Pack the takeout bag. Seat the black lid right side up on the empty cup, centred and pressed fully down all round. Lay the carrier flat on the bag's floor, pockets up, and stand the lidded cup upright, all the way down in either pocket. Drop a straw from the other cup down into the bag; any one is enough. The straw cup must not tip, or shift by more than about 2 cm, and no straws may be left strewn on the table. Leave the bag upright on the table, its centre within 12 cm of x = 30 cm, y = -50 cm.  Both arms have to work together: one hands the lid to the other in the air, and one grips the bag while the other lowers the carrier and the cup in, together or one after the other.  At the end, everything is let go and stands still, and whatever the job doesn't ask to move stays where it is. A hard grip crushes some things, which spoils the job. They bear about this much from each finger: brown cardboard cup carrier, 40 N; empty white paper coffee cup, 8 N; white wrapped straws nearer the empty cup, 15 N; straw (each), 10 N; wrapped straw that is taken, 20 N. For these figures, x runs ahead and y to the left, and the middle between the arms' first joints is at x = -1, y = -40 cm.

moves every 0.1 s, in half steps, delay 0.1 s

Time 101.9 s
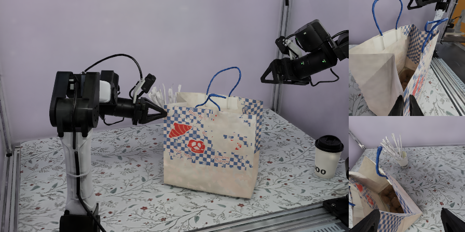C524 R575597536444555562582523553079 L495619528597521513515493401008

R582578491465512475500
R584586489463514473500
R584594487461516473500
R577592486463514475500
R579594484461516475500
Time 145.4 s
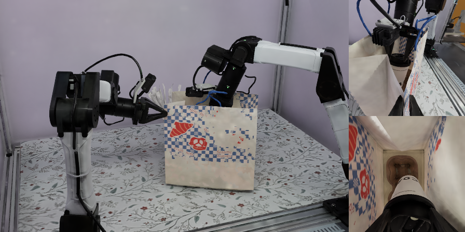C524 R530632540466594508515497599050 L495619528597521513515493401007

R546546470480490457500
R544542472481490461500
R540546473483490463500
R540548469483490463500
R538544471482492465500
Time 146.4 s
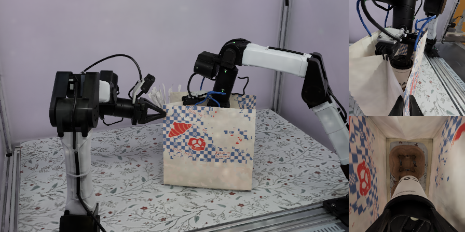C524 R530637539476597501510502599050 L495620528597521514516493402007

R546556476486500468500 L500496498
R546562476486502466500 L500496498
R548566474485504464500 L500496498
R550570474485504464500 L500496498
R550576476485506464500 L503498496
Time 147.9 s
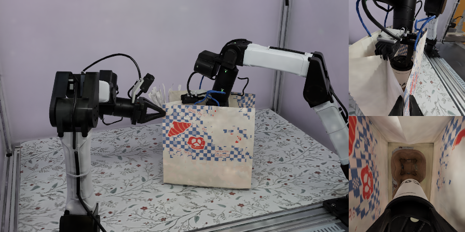C524 R528636540472596501510502599049 L494619529597521515516494402007

R509510495497500494500 L503502496
R509510495499500494500 L503502496
R508510497 L503502496
R508508497 L503500496
R506508499
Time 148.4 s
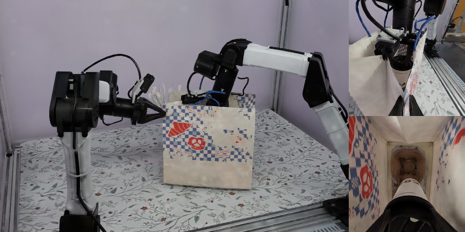C524 R529636539473596501510502599049 L494620528597521514516493402007

R504508499
R504506501
R502506500
R502506500
R504502501498502498500
R506498499499504496500
R512498500499512492500
R516494502499518490500
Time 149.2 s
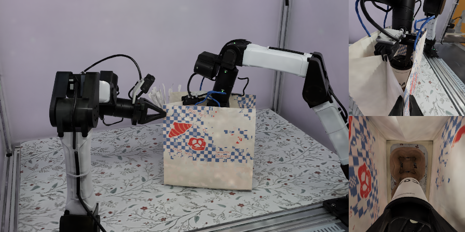C524 R530637539475597500510503599049 L495620528597521514515492402007

R518488502499526490500
R520484503500530488500 L497500504
R518484500499524490500 L496500503
R522486501497526490500 L496500503
R526486501498528488500 L496500503
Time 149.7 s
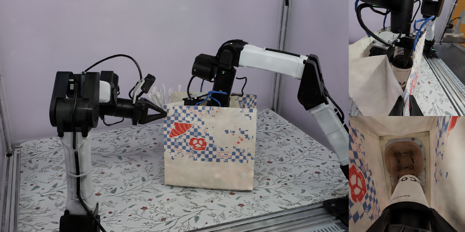C524 R531638539482598501522503598049 L495620528597520513515492401007

R524486501499524490500 L496500503
R518486502501516494500 L496500503
R516486502501510496500 L497500504
R512486504502508498500 L497500504
R512486504502506498500
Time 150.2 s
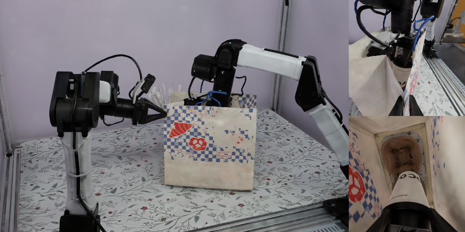C524 R533638539486599501530503595049 L495620528597520513515492401007

R508486503
R508486503
R504486503
R502492502
R500492500
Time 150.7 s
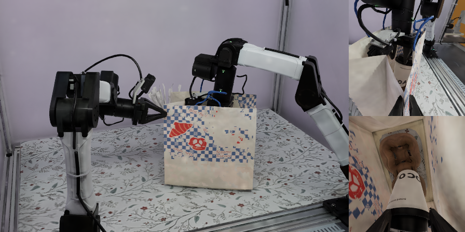C524 R534637539487599502532502595049 L495620528597520513515492401007

R498496500
R498496500
R498496500
R498496500
R498496500
R498496500
R500496500
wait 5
R507498495496502499514
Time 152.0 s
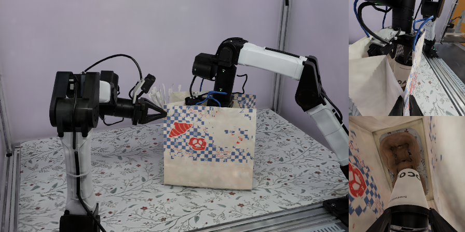C524 R534637539487599502533502595049 L495620528597521513515493401007

R513500494494504499511
R517500492492506499507
R517500492494506499500
R519498492492506499500
R519500492490508501500
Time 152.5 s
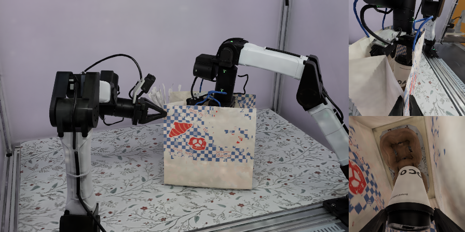C524 R536637539488599501533503594060 L495619528597521513515493401007

R521500491490510501500
R517500492490510501500
R513498496492508501500
R508498499494508501500
R508500499494506501500
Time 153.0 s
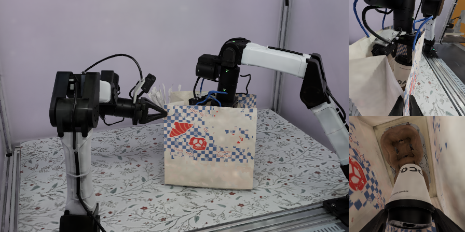C524 R537637538488599499534505594060 L495619528597520513515493401007

R508500499494506501500
R508500499494506501500
R508498499496506499500
R508498501498506500500
R508498501
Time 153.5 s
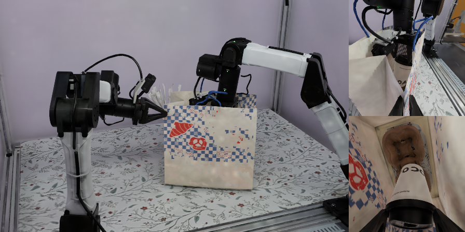C524 R537637537487599497535508593060 L495619528597520513515493401007

R508498501
R506498503
R505500505
R505500505
R505500505
R505500505
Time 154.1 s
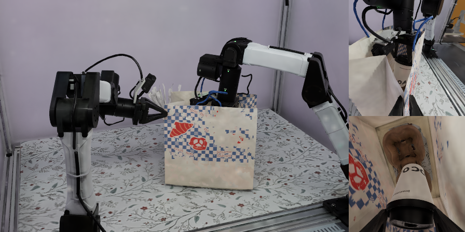C524 R538637537486599496536509593059 L496619528597520513514493401007

R504500503
R504500503
R504500503
R504500503
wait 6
R502500500500492498500
R502500498500482498500
R503500496500474498500
R501500494500466498500
R493500491500470500500
R481498489501474504500
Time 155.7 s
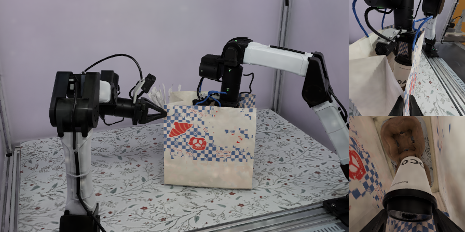C524 R541637538490599494533508594059 L495620528597521514516493401007

R473498488503478506500 L503498496
R473500488501480506500 L503498496
R473502488501482506500 L503498496
R473502488501482506500 L503498496
R475506489501486506500
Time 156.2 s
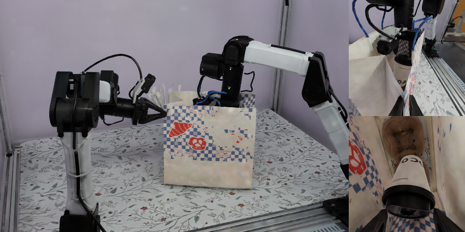C524 R541636538490599495528508596059 L495620528597521514516493401007

R477510491499488504500 L503498496
R481512493499494504500
R483512494
R486512496
R488512500
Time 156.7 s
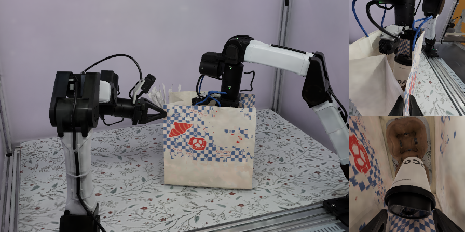C524 R540635537489599495523507597059 L495620528597521514516493401007

R492510499
R496508499
hold
hold
R504502499
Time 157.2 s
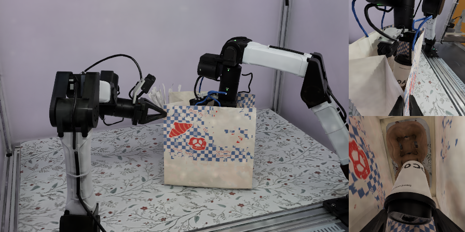C524 R538637537488599496522507597059 L495620528597521514515493401007

R504502499
R504500499
hold
hold
hold
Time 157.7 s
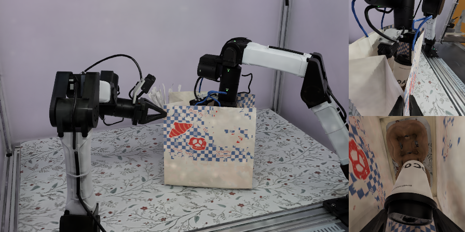C524 R539637537488599495523508597059 L495620528597521514515492401007

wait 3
R500500500 L500498500502500500507
R498502500
R498504500500500502500
R496508501501500504500
R494508501
R490500503503500508500
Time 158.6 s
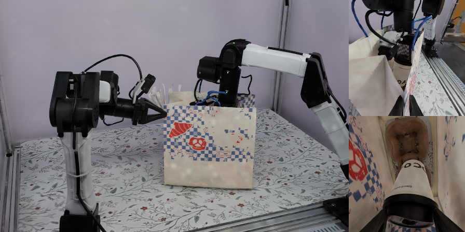C524 R539639537489599495523508597059 L495620528597521513515492401007

R492500503501500506500
R492500503501498506500
R494500501
R494500499
R494500499
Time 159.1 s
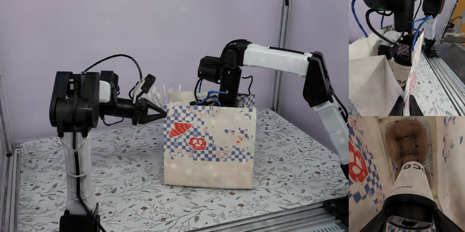C524 R538639537487599495524508597059 L495620528597521513515492401007

R494500501
R494500501
hold
hold
hold
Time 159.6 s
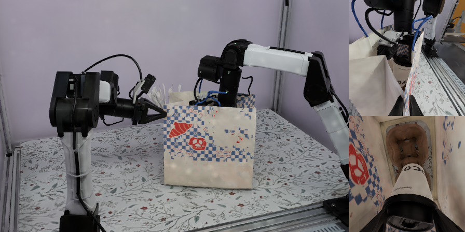C524 R537639537485599496523508597059 L495620528597521513515492401007

hold
hold
R500500500502500500500
R498502502503500504500
R496502503505500507500
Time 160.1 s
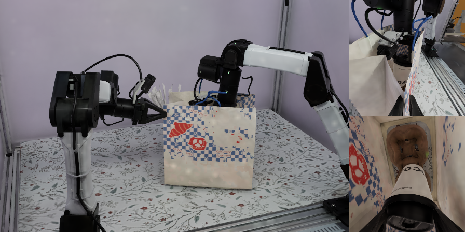C524 R537639537485599496523508597059 L495620528597521513515492401007

R493502505505500509500
R489502509505500511500
R487502510507500511500
R485502510507500511500
R485502508507500509500
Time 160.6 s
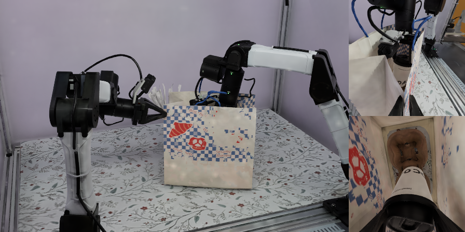C524 R537639537480598498522507597060 L495620528597521513515492401007

R487502510507500509500
R490502511507500509500
R492502511507500507500
R492502511507500507500
R490502511509500507500
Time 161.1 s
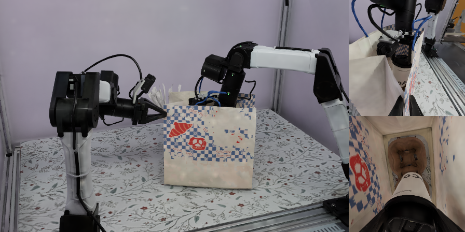C524 R534639538474596500521506598060 L495620528597521513515493401007

R492502511509502507500
R494502511509502507500
R494502513509502507500
R496502512507502505500
R499502510506502501500
